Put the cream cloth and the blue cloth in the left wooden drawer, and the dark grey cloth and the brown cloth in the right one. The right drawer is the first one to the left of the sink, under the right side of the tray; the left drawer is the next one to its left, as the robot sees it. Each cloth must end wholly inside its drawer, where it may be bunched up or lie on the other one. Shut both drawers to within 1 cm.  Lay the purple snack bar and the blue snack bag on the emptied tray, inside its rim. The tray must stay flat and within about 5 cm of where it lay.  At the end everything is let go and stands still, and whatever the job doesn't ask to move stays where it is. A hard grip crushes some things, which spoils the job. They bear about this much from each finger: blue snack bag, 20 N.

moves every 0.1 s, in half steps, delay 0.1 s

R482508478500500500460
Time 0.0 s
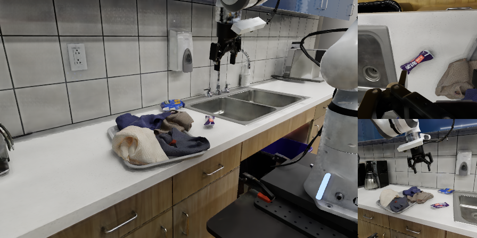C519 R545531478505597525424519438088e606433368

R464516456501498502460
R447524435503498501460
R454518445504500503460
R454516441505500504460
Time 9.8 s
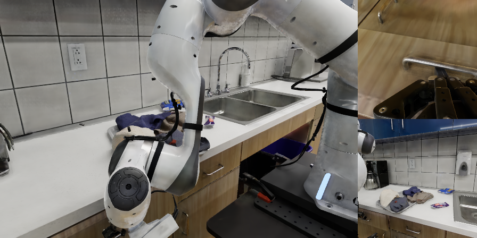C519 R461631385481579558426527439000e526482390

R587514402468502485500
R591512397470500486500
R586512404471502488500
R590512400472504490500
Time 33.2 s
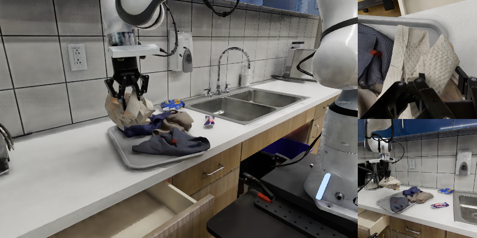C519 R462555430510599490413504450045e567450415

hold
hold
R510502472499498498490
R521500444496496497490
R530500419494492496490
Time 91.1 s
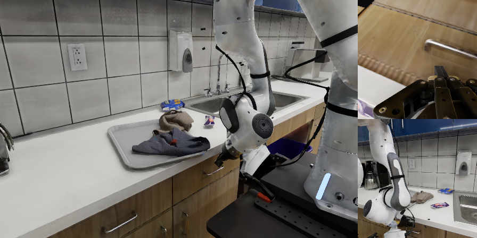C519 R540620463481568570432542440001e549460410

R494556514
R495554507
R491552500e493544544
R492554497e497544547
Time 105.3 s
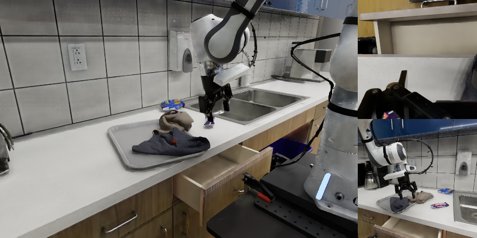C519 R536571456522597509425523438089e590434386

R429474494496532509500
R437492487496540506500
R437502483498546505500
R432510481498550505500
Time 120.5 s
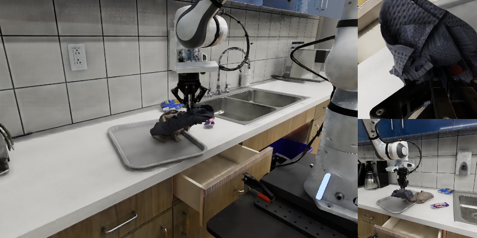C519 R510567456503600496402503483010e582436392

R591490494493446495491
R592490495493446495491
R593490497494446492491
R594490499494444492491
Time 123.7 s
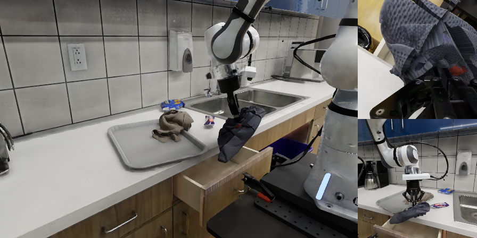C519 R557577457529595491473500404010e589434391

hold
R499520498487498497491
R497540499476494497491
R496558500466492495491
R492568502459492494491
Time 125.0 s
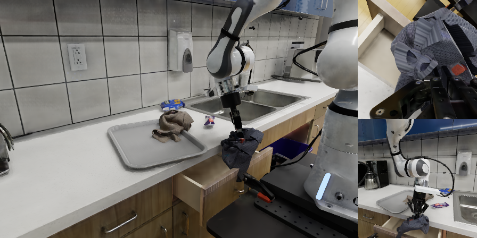C519 R560593457525592469482473405010e581442410

R500500500500500500491
R500500500
R496492502
R494494501
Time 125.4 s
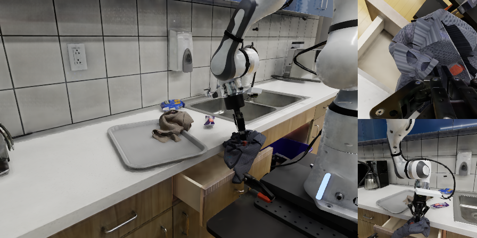C519 R563595457523592470483473405010e582442410

R494494501
R494494501
R494494501
R493494499
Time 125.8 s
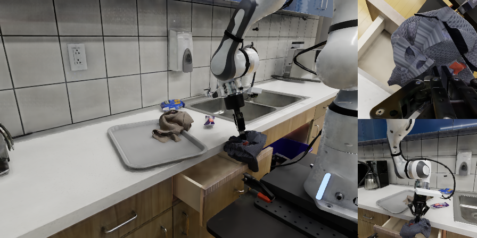C519 R563595457523592470483473405010e582442410

R495496498
R496496497
R496498497
hold
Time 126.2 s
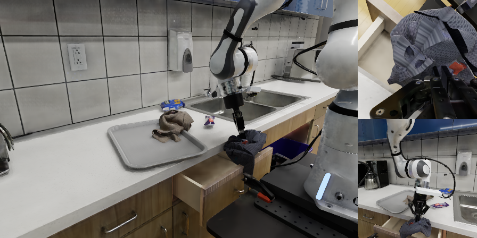C519 R563594457524592469483473405010e582442410

hold
hold
hold
hold
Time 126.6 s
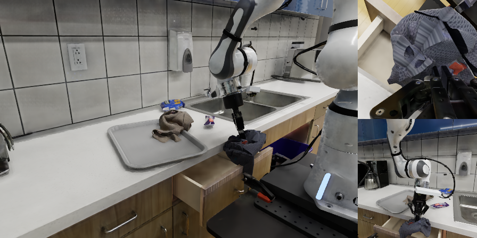C519 R562594457524592469482473405010e582442410

hold
hold
hold
hold
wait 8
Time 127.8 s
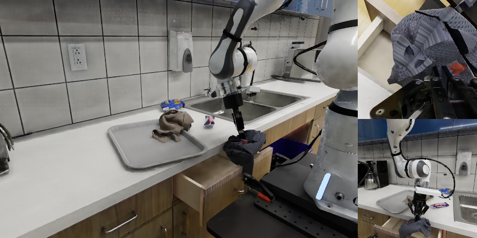C519 R562594457524592469482473406010e582442410

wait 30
R499466498
R496432497
R495408496504502503491
R494392492507506505491
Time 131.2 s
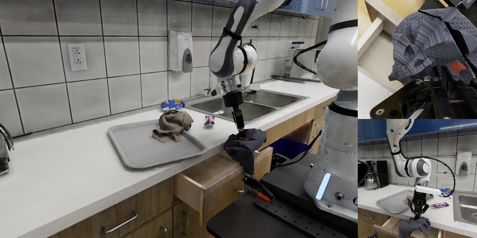C519 R562593457524592469482473406010e582441409

R494402488516516510491
R495420478523526513491
R497434468526534516491
R495444464530536518491
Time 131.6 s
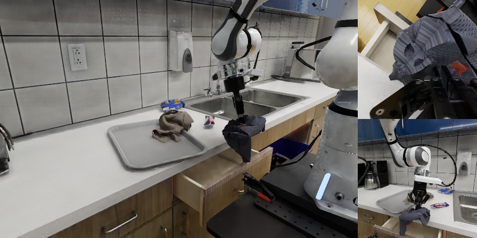C519 R561578459520595475477480405010e589436396

R492448466532538519491
R491448469532538519491
R491448469532538519491
R492448471533538521491
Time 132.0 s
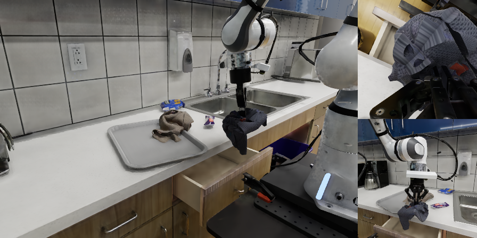C519 R560570457510599488463492407010e597433381

R493462474525574514491
R495478478518610509491
R495490482510638506491
R495498489507650505491
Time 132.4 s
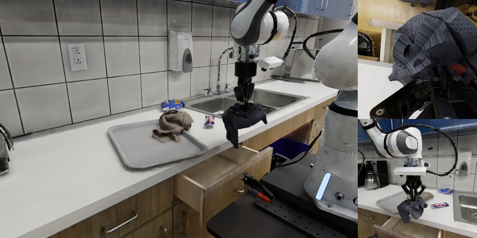C519 R560565455503600498431501428010e602433369

R494502492505654504491
R495504494504656503491
R495502494504656503491
R495502494504658503491
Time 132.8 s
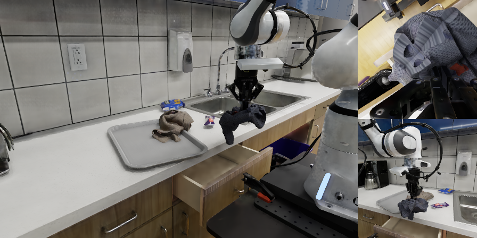C519 R560564455503600499400503497010e600433366

R495502494504658503491e470504473
R495500494504658503491e467506472
R496500493504658503491
R497498495504658503491
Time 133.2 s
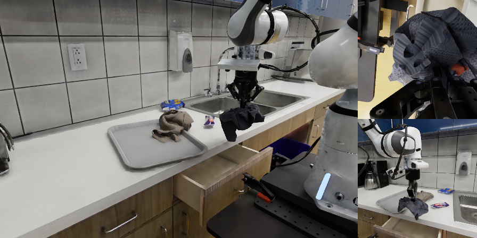C519 R560565455503600499428503569010e596433364

R497498495504658503491
R498498492504658503491
R498500492504658503491
R498498492504658503491
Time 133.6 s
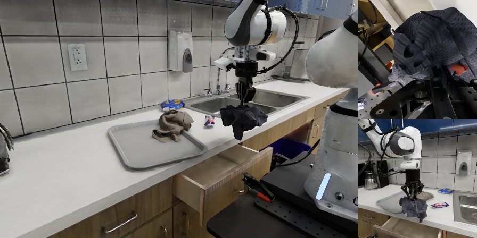C519 R560565455502600499500501600010e592434362

R498498492501612502491
R498498492501566502491
R498498492499534503491
R495498491500518504491
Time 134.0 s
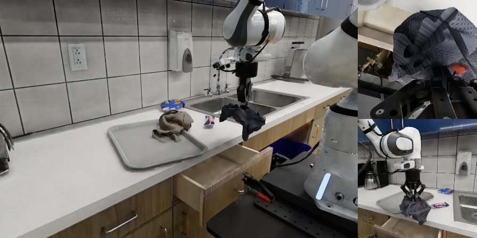C519 R560565455503600500549499587010e588435360

R495498491500512504491
R495498491500508504491
R496498493
R497498495
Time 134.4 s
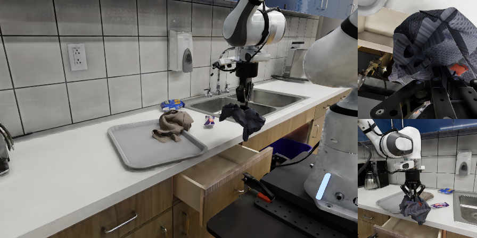C519 R560565454501600500555500584010e588435359

R497498495
R498498496
hold
hold
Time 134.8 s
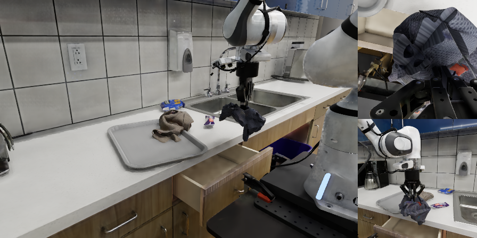C519 R560565454501600500556499583010e588435358

hold
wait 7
R502514499492494493491
R501528497484490486491
R502542499478484480491
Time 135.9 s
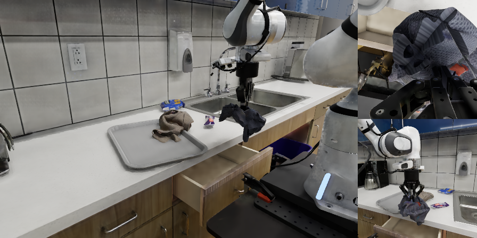C519 R560565453502600499555500584010e588435359

R500550504476484476491
R497556508474482475491
R496556509472482476491
R492558511470482477491
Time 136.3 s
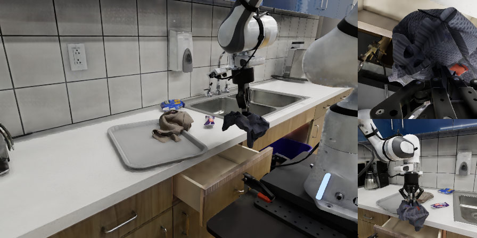C519 R561571451516598490547502588010e587434369

R490558512471484479491
R488574511471486479491
R487590509470488482491
R483602506470488482491
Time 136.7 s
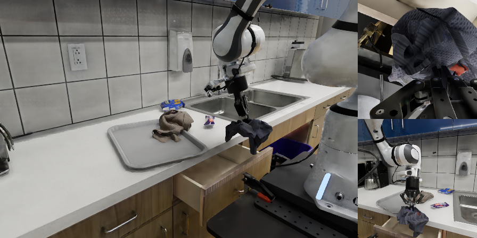C519 R563578450531593479540507591010e588435389

R482612505469490482491
R479610511477492490491
R476608515485496497491e488578643
R474600520494498505491e479562599
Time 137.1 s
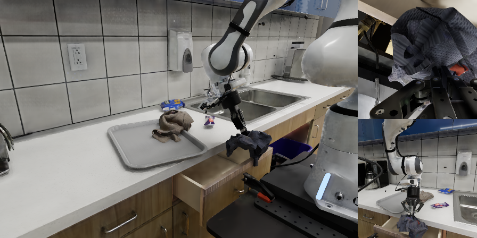C519 R563591449540587470537515592010e591442412

R473588523503498510491
R473576525513500516491
R476566524519504519491
R481558519524508524491e484504504
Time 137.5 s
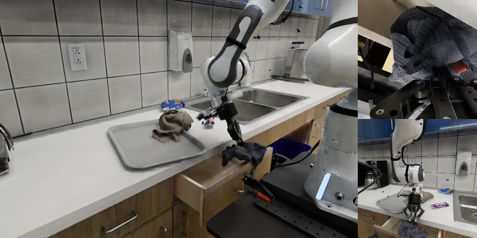C519 R560601451536588469538516591010e589448422

R482556514525510527491e481498494
R486554507528510528491
R488548499528512528491
R493544495526514529491
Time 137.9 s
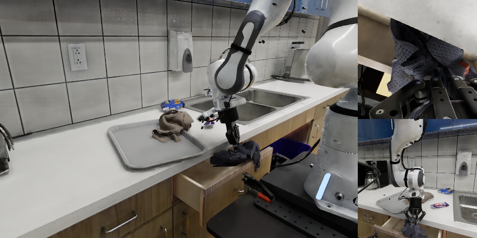C519 R558608455524595479542509590010e587448422

R495544491525516527491e474504498
R498544487524518526491e460510500
R497544486524520524491
R496544484520522521491
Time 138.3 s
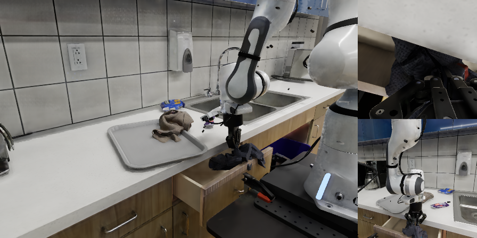C519 R556612458510599491549503587010e584448422

R495546482520522521491
R494554483518522522491
R496558484517518520491
R499552485513514516491
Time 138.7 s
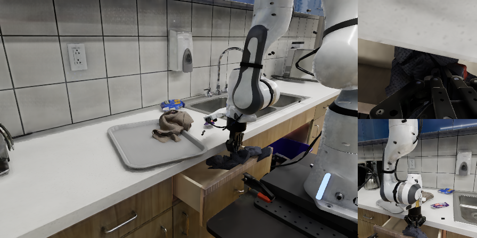C519 R555616459498600502559499581010e579451423

R503550485511512512491
R503544485507510510491
R503540485506508508491
R503536485506506508491e498544544
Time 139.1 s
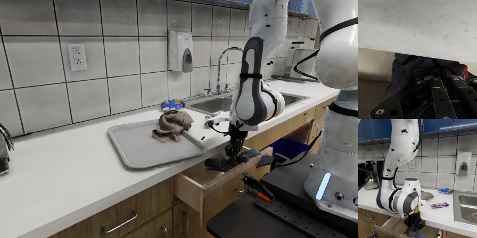C519 R554621459492599509563498577010e575456428

R503536485506506508491e506546546
R502536483506502508491
R502530481504500507491
R505524484503498505491
